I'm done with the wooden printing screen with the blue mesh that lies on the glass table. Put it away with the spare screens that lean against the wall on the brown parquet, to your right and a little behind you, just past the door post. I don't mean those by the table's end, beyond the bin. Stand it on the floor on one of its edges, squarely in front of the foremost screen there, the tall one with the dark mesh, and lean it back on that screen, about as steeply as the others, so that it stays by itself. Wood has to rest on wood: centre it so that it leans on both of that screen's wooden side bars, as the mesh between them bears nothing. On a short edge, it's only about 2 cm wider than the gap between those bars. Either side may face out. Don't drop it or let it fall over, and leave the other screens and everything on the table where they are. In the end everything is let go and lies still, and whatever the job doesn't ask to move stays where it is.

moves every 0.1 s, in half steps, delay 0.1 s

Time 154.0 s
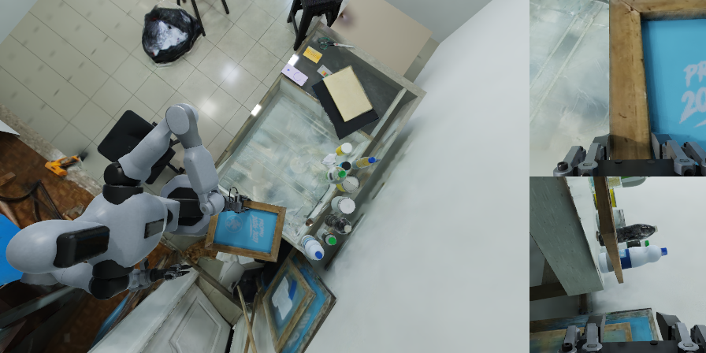C586 R399782149599500516503401486052e261726171 L476788230548587489479499402041e422690318

R468520512480500495500e493468452 L520494363496528497490
R478516513488498498500 L520492363496530497490
R489508506 L516492363496530497490
R496504501e497480449 L516492365498528498490
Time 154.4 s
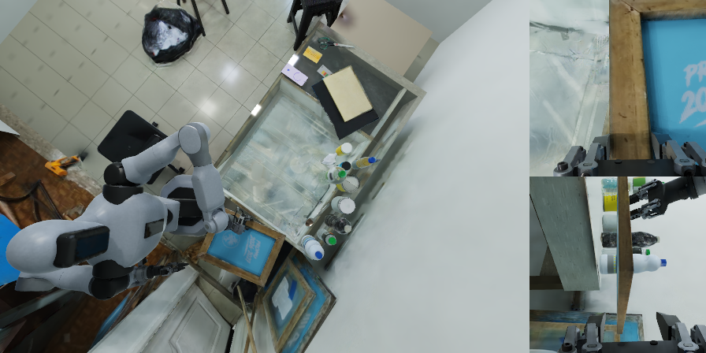C586 R393785151599499517499400499052e260721165 L478789203544587478458498409041e433692301

Re498474433 L504492365498522498490
R497502506 L493492366496514497490
L482492386496506497490
Re504482448 L479492410e516532432
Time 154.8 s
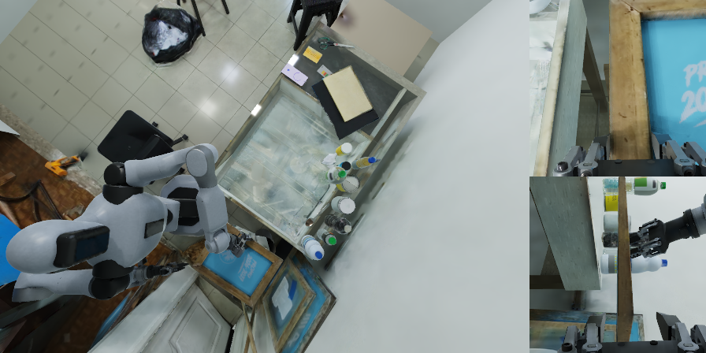C586 R393786151599499517499400499052e260719157 L476790178540587472445499416041e439693282

Re505476426 L489490440e512536461
R497504508 L492490456
L501488478
Re505488468 L504488488
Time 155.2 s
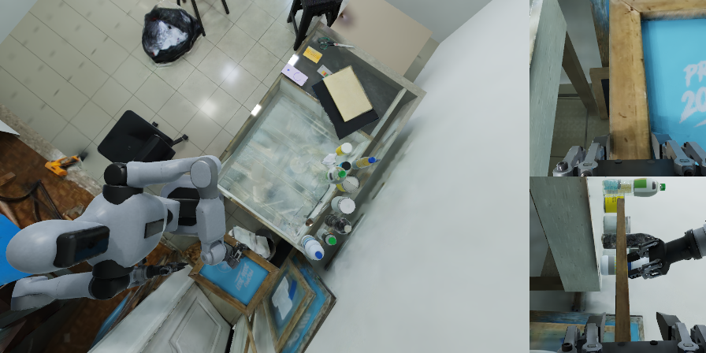C586 R393786151598499517499400499052e261717151 L473790168541587472445499417041e441698273

Re505488466 L505490493
L505490491
L505490491
L505488493
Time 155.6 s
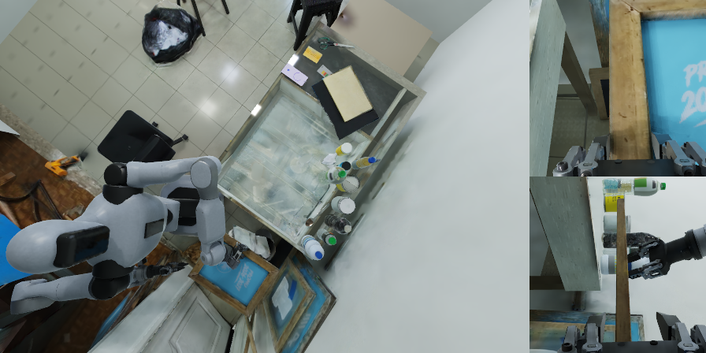C586 R393786151599499517499400499052e261716149 L473790168541587472445499417041e441698273

L505492495
L505494497
L502496498
hold
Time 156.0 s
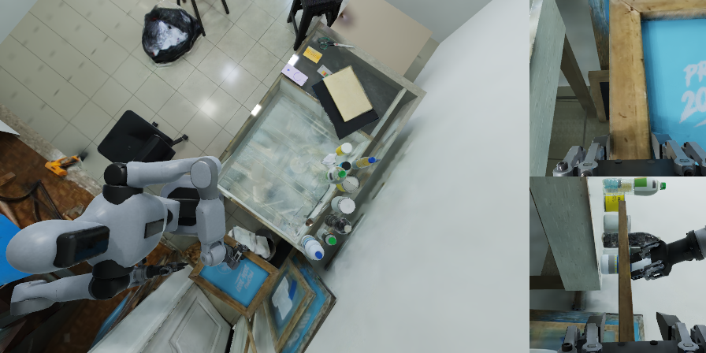C586 R393786151599499517499400499052e261716148 L473789167541586471445498416041e441698273

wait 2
R530500504
R560502507502500502500
R569494510e512546457
R565492512e517544454
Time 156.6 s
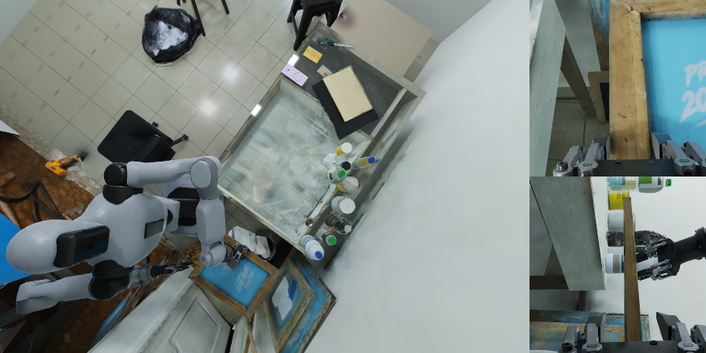C586 R400787151599501516501400499052e262721146 L473789167541586471445498416041e441698273

R559496515
R551492511
R539492508
R529494506
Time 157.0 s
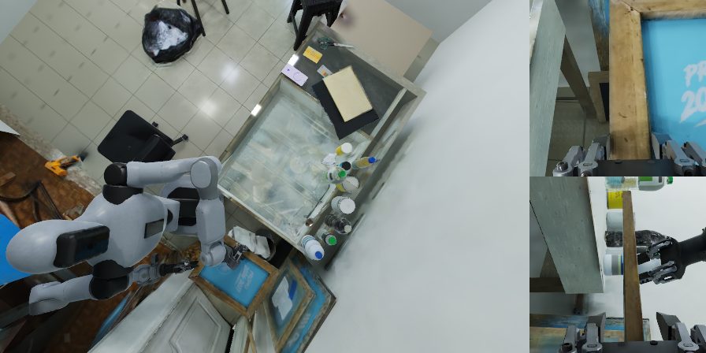C586 R411787153599500517501400499052e265729140 L473789167541586471445498416041e441698273

R523496505500500500490e509518483
R521496505500500500490e509516483
R519494507500498498493
R518496503
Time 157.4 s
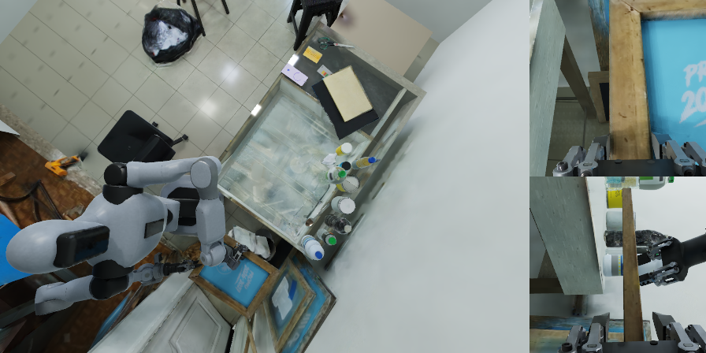C586 R415787154599501517501400499044e266733138 L473789167541586471445498416041e441698273

R516498502
R516498504
R516498504
R510496501500500500460
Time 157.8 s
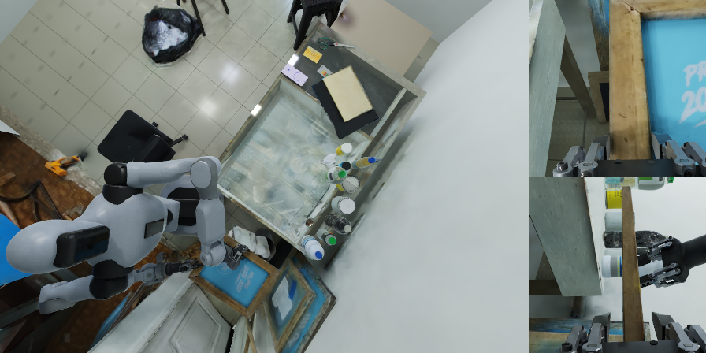C586 R418787155599500517500400499043e267736137 L473789167541586471445498416041e441698273

R504496501500500500460
R502498500500500500468
R502498500500500500482
R502496500500500498482
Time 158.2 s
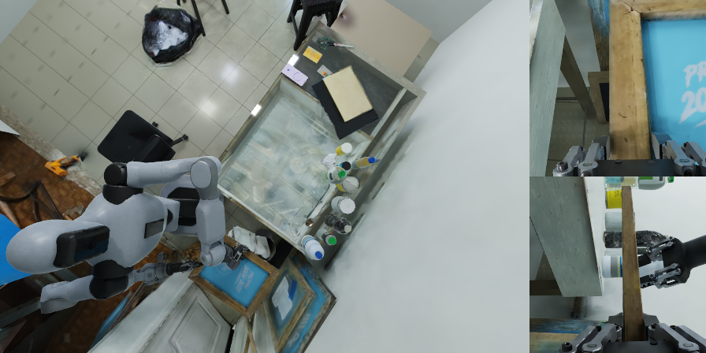C586 R419787155599500517501400498018e267737137 L473788167541586471445498416041e441698273

R502498500500500498482
hold
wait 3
L500502500500500500522
L500502500500500500522
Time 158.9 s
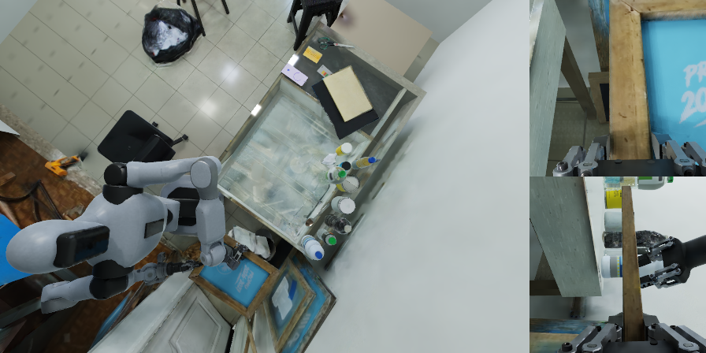C586 R419787155599500517500400498018e267737137 L474788167542586471445498416042e441698273

L500502502500500500519
R502492500 L499504504502500500506
R502490500 L499504504
R502492500 L498504502
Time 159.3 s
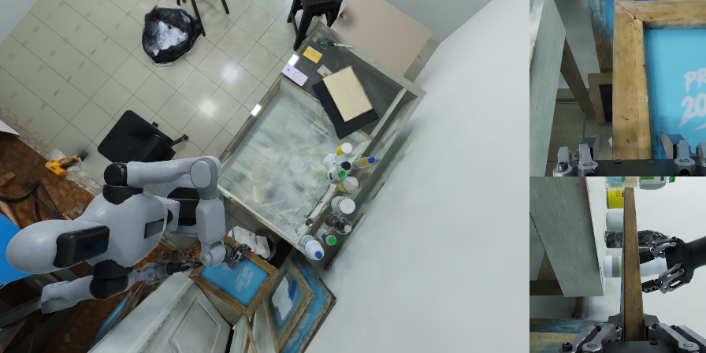C586 R419787155599501517501400498018e267737137 L474788167542586470445498416062e441698273

R500494500 L498504502
R495502493502504502490 L494468499
R490504486503508505490 L490430499
R476516470508518511490 L498406516
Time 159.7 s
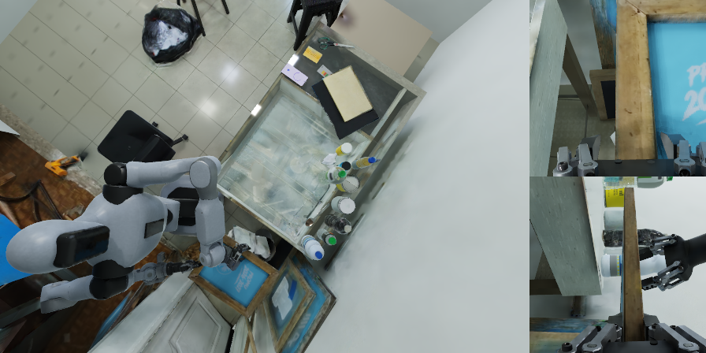C586 R418787154599501515501400497018e267736138 L473785167541587472446498416062e441696274

R466526459516524516490 L504410545e487478563
R457536451521532521490e483450522 L506428572e484488585
R451540450523534522490e486446512 L499440577
R448542458525532522490 L499452587
